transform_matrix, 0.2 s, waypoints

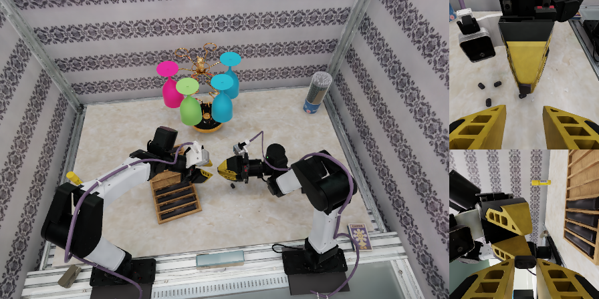R 277 -20 155, 0 100 -1, -3 -1 -100, 18. L 279 20 156, 1 -86 -51, -100 -2 1, 33. Camera -127 -14 933, 53 -2 -85, -5 -100 0
right matrix: 0.999 -0.033 -0.004 0.277 0.003 -0.014 1.000 -0.020 -0.033 -0.999 -0.014 0.155; gripper: 0.018
left matrix: 0.016 -1.000 0.012 0.279 -0.509 -0.018 -0.861 0.020 0.861 0.008 -0.509 0.156; gripper: 0.033

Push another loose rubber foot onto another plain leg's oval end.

right matrix: 1.000 -0.031 -0.004 0.277 0.004 -0.013 1.000 -0.020 -0.031 -0.999 -0.013 0.155; gripper: 0.012
left matrix: 0.016 -1.000 0.012 0.280 -0.509 -0.018 -0.861 0.018 0.861 0.008 -0.509 0.157; gripper: 0.034
